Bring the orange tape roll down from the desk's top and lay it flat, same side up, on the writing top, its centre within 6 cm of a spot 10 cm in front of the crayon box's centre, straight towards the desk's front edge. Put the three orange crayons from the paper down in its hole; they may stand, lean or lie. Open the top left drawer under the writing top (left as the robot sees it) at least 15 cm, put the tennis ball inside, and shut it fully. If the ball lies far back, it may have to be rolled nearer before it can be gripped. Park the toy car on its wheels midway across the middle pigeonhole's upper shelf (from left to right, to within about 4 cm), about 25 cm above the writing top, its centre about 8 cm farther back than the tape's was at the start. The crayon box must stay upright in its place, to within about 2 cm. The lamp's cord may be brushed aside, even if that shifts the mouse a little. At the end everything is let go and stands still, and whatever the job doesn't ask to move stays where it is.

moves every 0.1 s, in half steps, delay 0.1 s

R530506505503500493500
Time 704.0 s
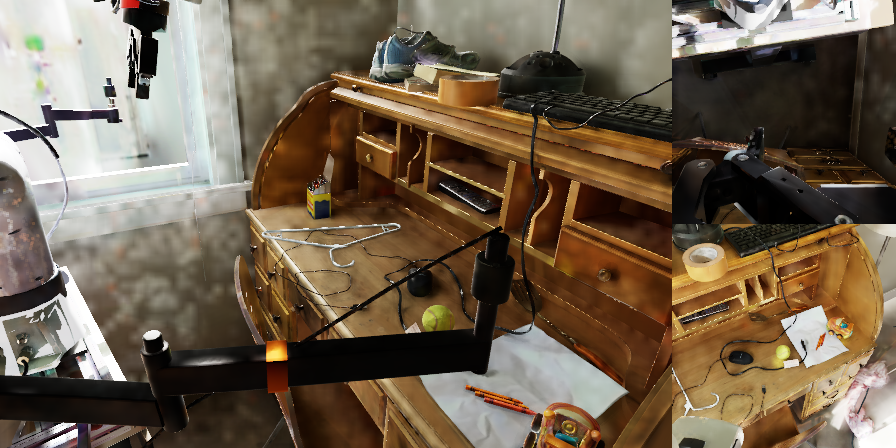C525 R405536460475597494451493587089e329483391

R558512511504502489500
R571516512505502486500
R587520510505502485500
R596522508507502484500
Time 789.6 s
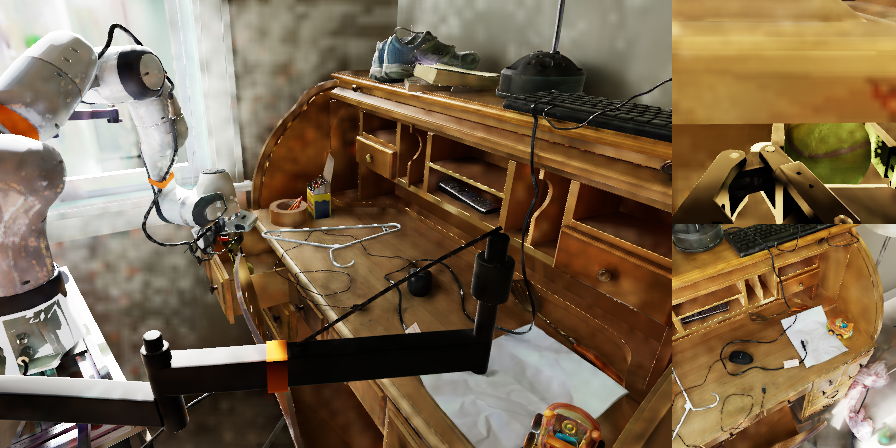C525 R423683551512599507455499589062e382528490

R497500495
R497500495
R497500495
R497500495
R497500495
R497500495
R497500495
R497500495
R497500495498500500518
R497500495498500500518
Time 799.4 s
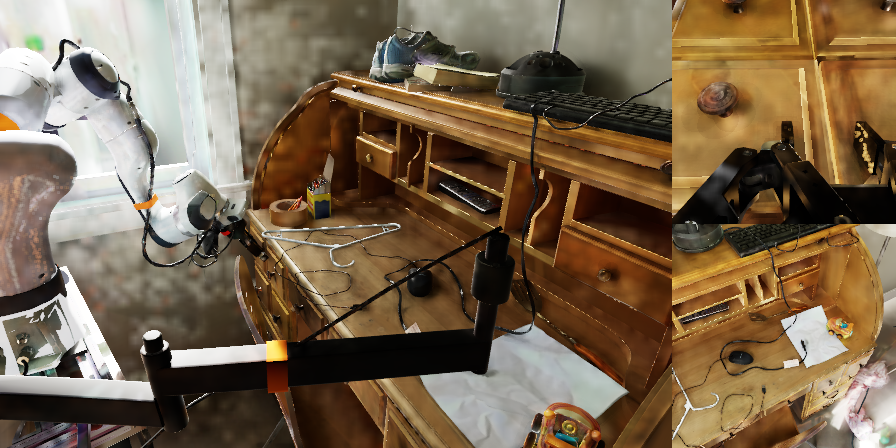C525 R440668557552582524457500590050e355536495

R515516519501496496500
R514514517
R513510513
R514506509
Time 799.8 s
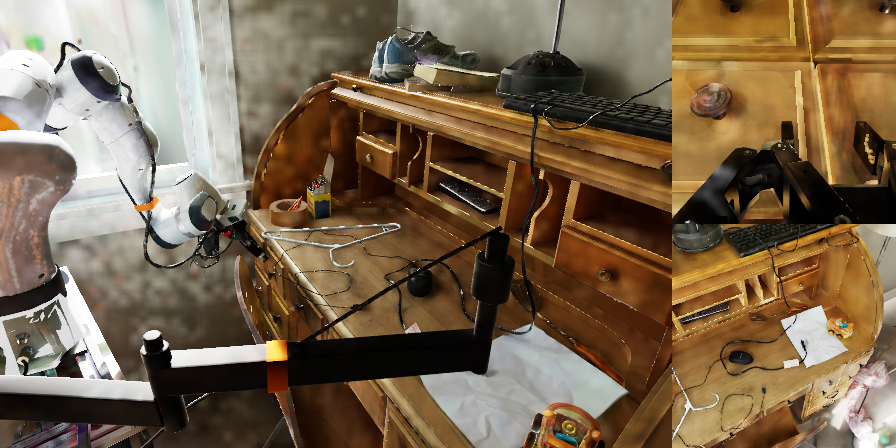C525 R440670558552582525455501589050e355537495

R514504509
R514504509
R514504509
R514504509
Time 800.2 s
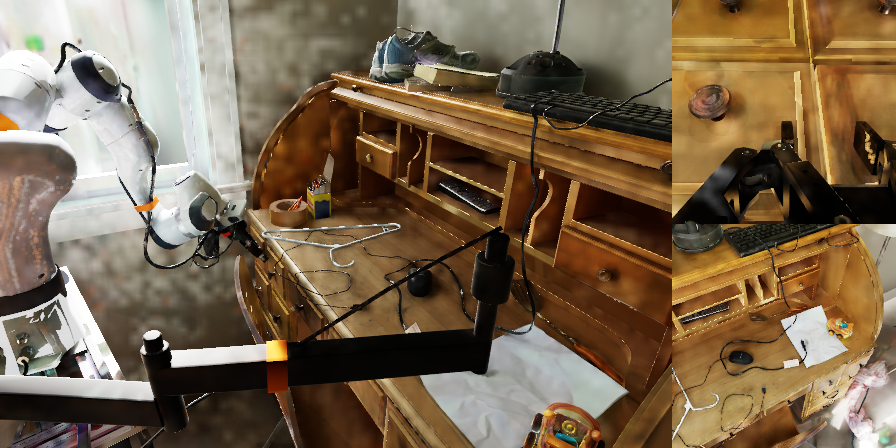C525 R440670558552582525455501589051e354537495

R514504509
R514504509
R496500499
R475498489
R456494478
R435490468
R429478459
R429466453
R442448454503506497500
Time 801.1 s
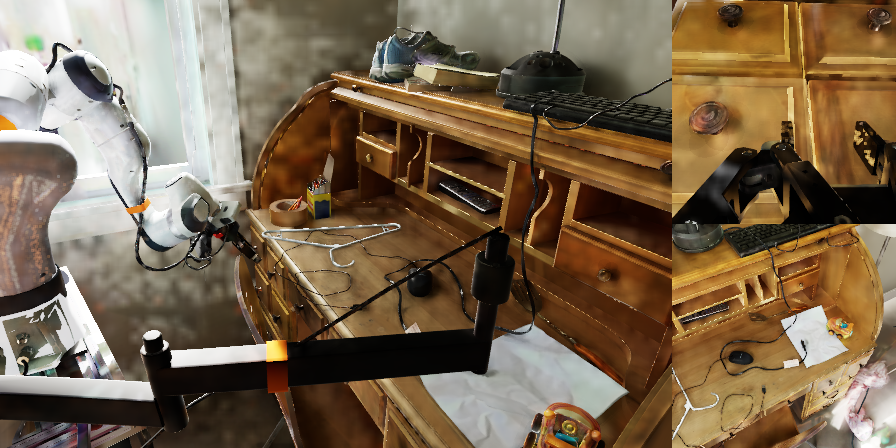C525 R434670557552582525454502589051e350537494

R454432453503510497500
R471410455506514499500
R479394456504516499500
R487384454502518500500
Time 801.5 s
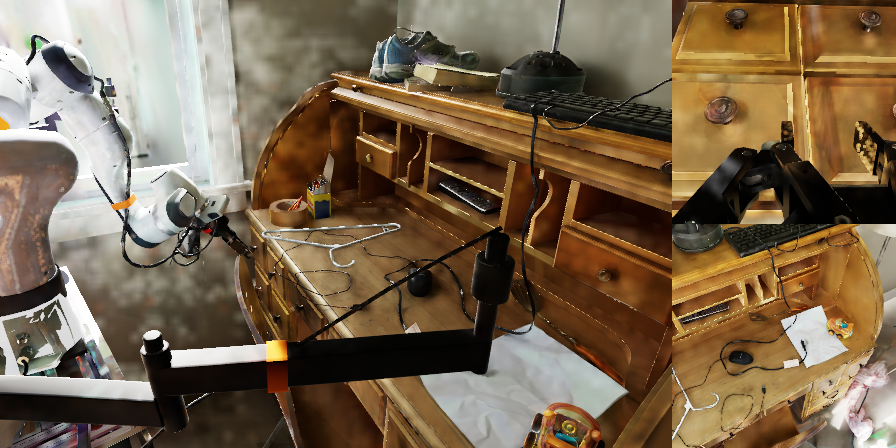C525 R429663554554580526455502589051e342532492

R487378452500520500500
R490378447500520500500
R491382445500518502500
R501390434500518502538
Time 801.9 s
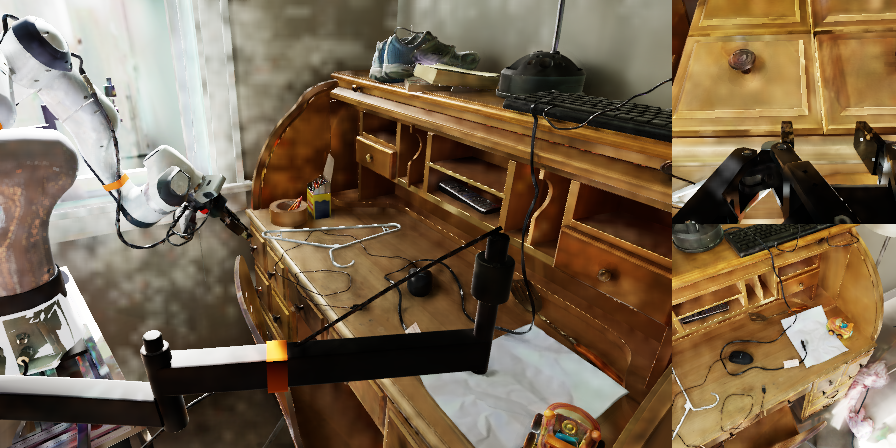C525 R431646551558578523462502592051e336521486

R514396427500520502538
R537400413500520500534
R555404403500522500525
R559424402500518500515
